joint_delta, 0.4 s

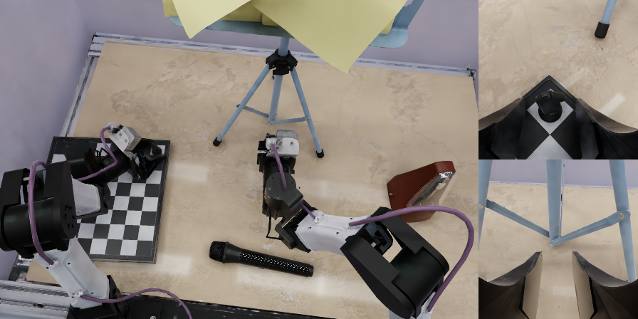R joints 49 117 53 63 46 0, 415 -9 127, 100 6 -2, 6 -100 1, 32. L joints 18 111 31 57 57 18, 393 291 42, 75 -63 -21, -64 -77 1, 52. Camera 0 32 918, 40 4 -91, 11 -99 0

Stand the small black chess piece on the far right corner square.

R500500500500500500501 L567282526122543628499
